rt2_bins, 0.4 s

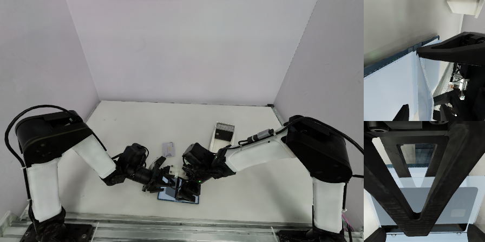R 178 22 18, 5 55 -83, 99 -11 -1, 84. L 177 62 31, -8 -89 -46, -4 -46 89, 33. Camera -183 19 664, 76 0 -65, 2 -100 2

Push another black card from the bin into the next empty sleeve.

0 129 133 131 129 127 128 55 128 128 128 128 128 128 164
